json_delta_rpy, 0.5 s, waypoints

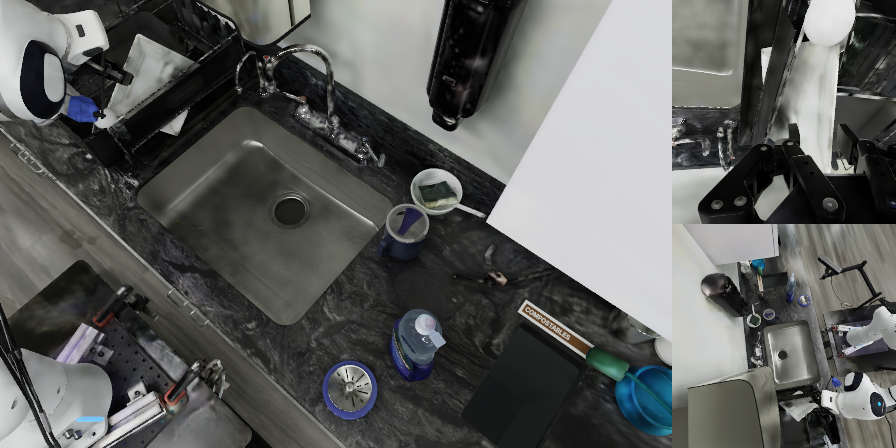R 505 356 252, 45 28 -85, -25 95 18, 43. Camera 261 -477 955, 34 32 -88, 65 -76 -2

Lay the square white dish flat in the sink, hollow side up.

{"arm": {"position": {"x": 3.8, "y": 25.4, "z": -3.2}, "rotation": {"roll": 0.3, "pitch": -1.3, "yaw": 2.2}, "grip": 0.48}}
